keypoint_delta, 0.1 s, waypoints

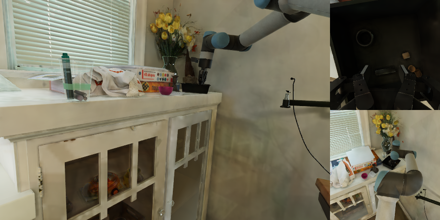R 219 38 1112, -7 100 5, 38 -2 93, 54. Camera 466, 1 17 98, 100 -6 0

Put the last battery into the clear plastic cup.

R500497472497496583504491500
